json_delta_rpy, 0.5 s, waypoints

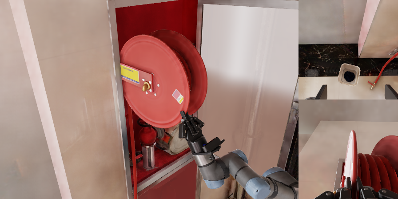R 318 -181 1566, 52 5 85, -1 -100 7, 11. L 366 344 1039, 45 -1 -89, -2 -100 0, 87. Camera -286 477 2069, 70 -56 -44, -64 -77 -4

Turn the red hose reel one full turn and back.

{"right": {"position": {"x": 83.6, "y": 0.7, "z": -105.8}, "rotation": {"roll": 0.3, "pitch": -4.1, "yaw": 0.2}, "grip": 0.29}}
